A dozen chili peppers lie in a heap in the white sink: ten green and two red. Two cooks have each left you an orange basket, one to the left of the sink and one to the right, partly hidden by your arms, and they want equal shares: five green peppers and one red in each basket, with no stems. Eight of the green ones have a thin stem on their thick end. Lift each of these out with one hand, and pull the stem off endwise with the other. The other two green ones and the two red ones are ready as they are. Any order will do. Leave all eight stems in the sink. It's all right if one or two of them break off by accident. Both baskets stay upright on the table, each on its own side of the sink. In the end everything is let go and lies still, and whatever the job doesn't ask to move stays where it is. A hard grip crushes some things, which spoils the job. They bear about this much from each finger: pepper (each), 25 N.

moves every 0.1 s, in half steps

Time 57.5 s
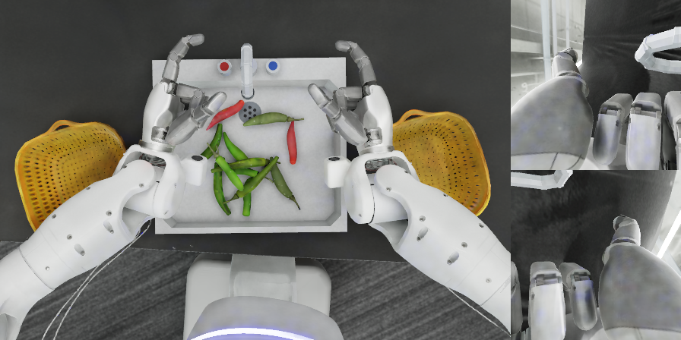C591 R523651285417491555457446427095e599612187 L482645281585475545468544584097e397623188

R504502491501494491460 L494504491500504510460
R505506482503488482460 L487508481503510519460
R507506480504488481472 L484508481502510521470
R507506480504488481486 L485508482502510521484e476492478
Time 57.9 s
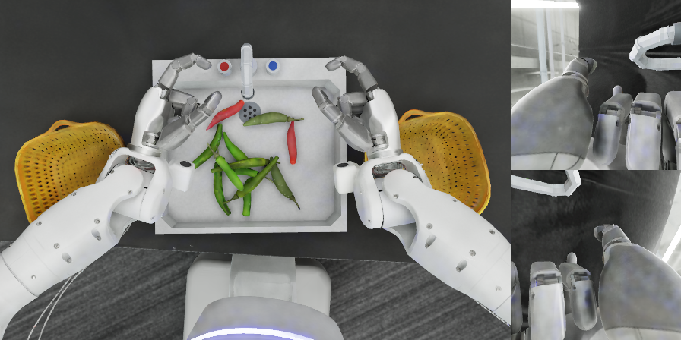C591 R524652281413500549457453423042e601608186 L480647277591486539469538587042e394620186

R507506480502486480494e520492482 L484508481504510522494e476494476
R507504480504488481500e518496481 L485512480502508521500
R509508480504488481500 L485508480502508521500
R508506479502486480500 L485508480504510522500
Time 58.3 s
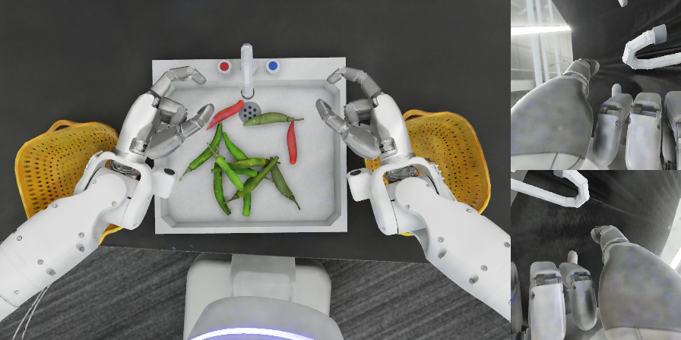C591 R526653277409513540459462417038e604606183 L477649273595501532469531590038e389617182

R507504480501488481500 L485506482502510521500
R507506480504488481500 L484508481502510521500
R507506480504486481500 L482508480504510522500
R508506481503488482500 L485508482502510521500
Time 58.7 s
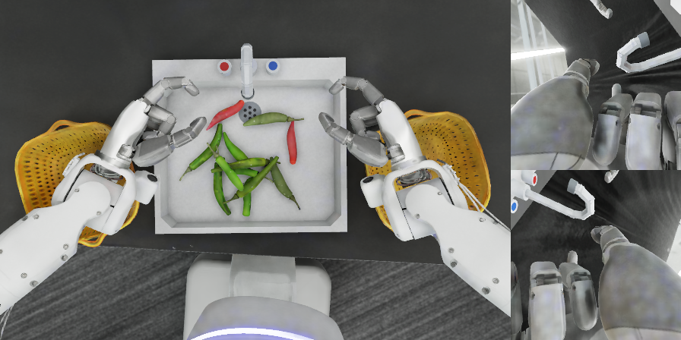C591 R527655272408525531462469413038e607601181 L473651268596516525472524593038e385612179

R507506480504488481500 L485508482502510521500
R508506479503486478500 L485508480504510522500
R507506480502488480500 L484508481502508521500
R505506482503488482500 L485508482502508521500
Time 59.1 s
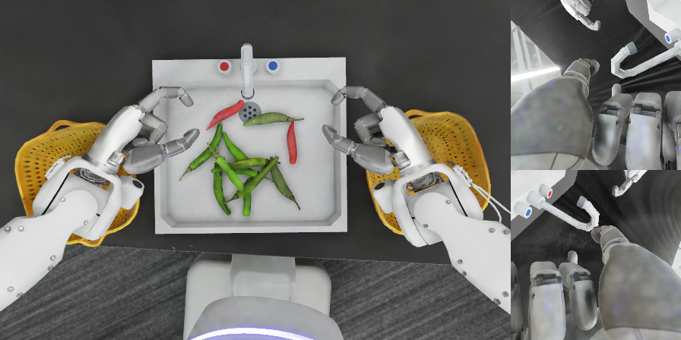C591 R529656268411538523466477409038e609597179 L470653264593531518475518595038e383608176

R507506480504486481500 L485508480504510522500
R507506480504488481500 L485508480502510521500
R507506480502488480500 L485508482502510521500
R508506479502488480500 L485508480504510522500
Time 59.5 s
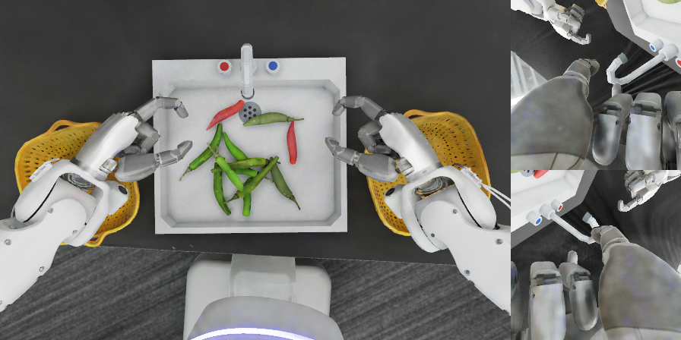C591 R530658264416551516472484405038e610594178 L467655260588546512481512597038e380605173

R508504481503488482500 L487508481503510519500
R507506480504488481500 L485508482502510521500
R505506479505486479500 L485508480503510524500
R507506480503488482500 L487508481502508521500
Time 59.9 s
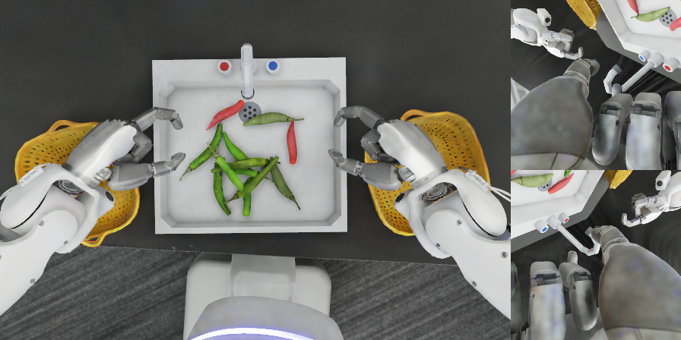C591 R532659259423563510480490403038e611591176 L464657255580559507487507599038e379603170

R508506481501488481500 L485508482503508519500
R508506479503486478500 L485508480504510522500
R505504482504488481500 L485508480502510521500
R505506482503490482500 L485508482503510519500
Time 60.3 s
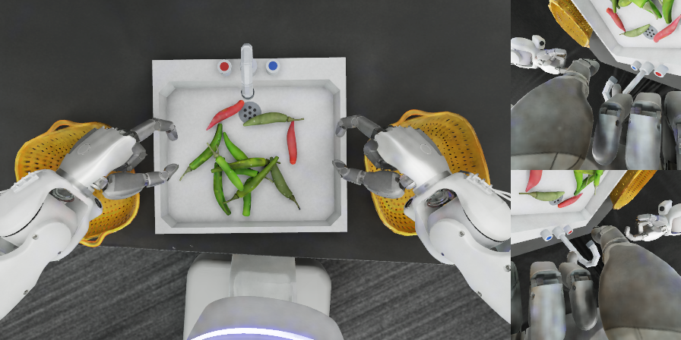C591 R533660255432573505487495401038e612588174 L461658251570571503493503600038e377602167

R505506482503490482500 L487508484502508518500
R506504485501490484500 L489506485501506516500
R505504486502492487500 L491504489502506514500
R504504488502492490500 L491506489502506514500
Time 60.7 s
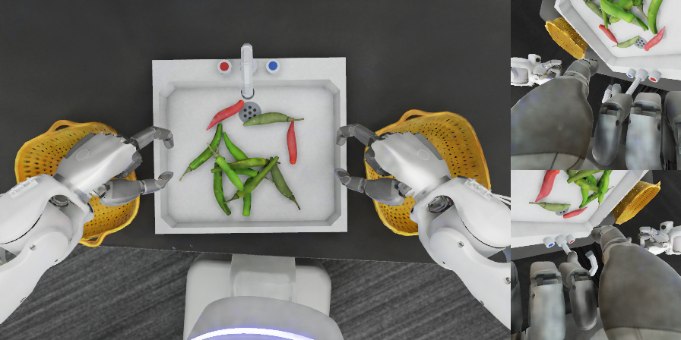C591 R534661252441580502494497400038e612586173 L459660248561579500498501600038e376601165

R504504488502492490500 L491506489501506513500
R502502490501494488500 L492504490502506511500
R504502491500494490500 L494504491502504511500
R504502491501494491500 L493504493500504510500
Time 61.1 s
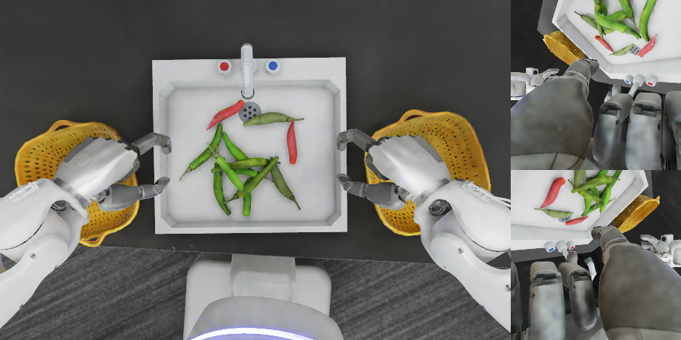C591 R535661250447585500499499400038e613585172 L457661246554584499502500600038e376600164

R501504491502494494500 L493502493501504508500
R502502494501496496500 L495502494501502506500
R502502494501496496500 L496504495501502506500
R502502494502496494500 L496504495500502507500
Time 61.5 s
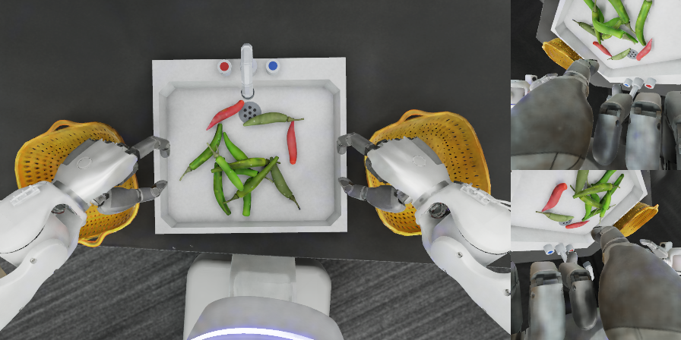C591 R535662249450587499502500400038e613584172 L456661245550587498505499600038e376600163

R502502494500496493500 L496502495500502507500
R502502494500496493500 L495502494501504506500
R502502494502496494500 L495502494501504506500
R502502494501496496500 L496502495501502506500
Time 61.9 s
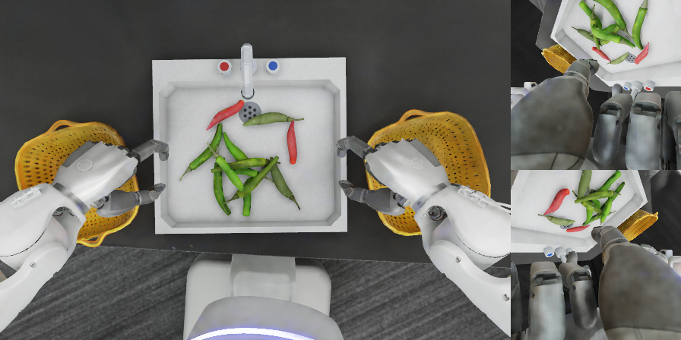C591 R536662247454589498505500400038e613584172 L455662243546589498507499600038e376600163

R503504492499498494500 L496504495501502506500
R503502492500496493500 L495504494500502507500
R502502494502496494500 L495502494500502507500
R502502494502496494500 L496502495501504506500
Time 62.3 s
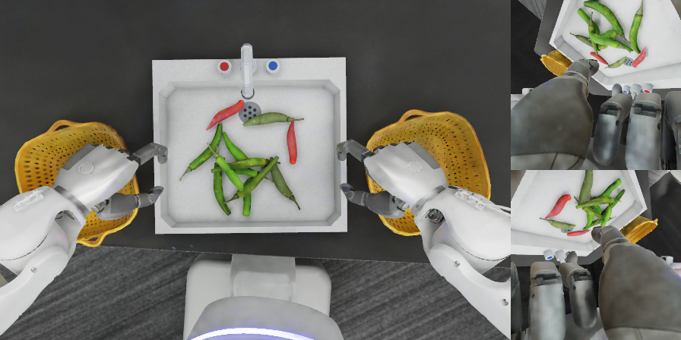C591 R536663246458591497507500400038e613583172 L454662242542591497509499600038e375599162

R501502496 L495502497501502506500
L498502499
hold
hold
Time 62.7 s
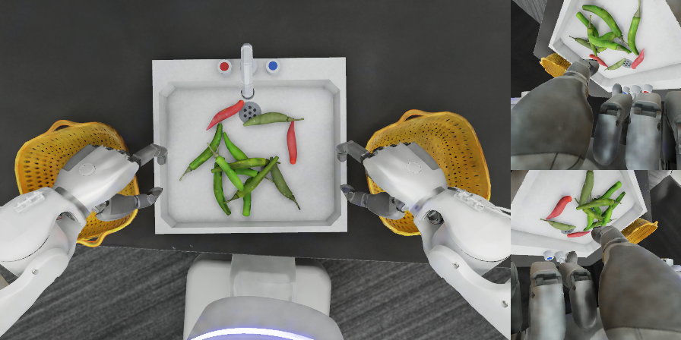C591 R536663246459591497508501400038e613583171 L454662242540592497509499600038e376599163

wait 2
L504506501500506503500e503500507
L518522505505518511500e513500531
L540540509511534520500e526500560
L561558506513548526500e540504582
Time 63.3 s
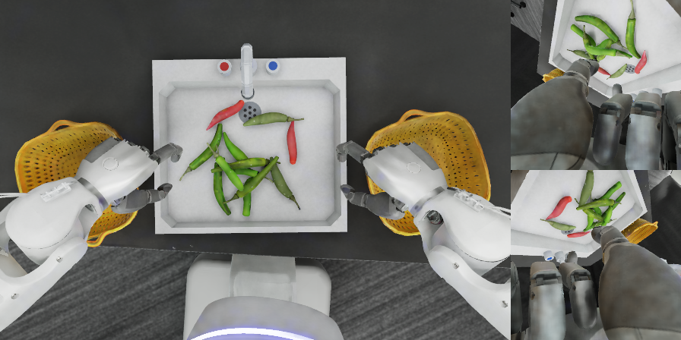C591 R536663246459591497508500400038e613583171 L459669244529596496528495596038e380600172

L577568502512556528500e555512592
L584574495512562528500e567520593
L586572489513560526500e571524584
L582564484511554522500e570526571
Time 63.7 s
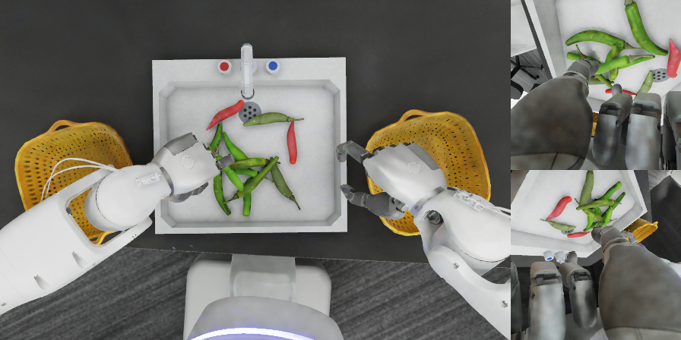C591 R536663246460591497508500400038e613583171 L476684243507600499567496574038e392604189

L565550484507542517500e558524550
L540530489505524511500e537516528
L516510494502510504500e513504509
hold
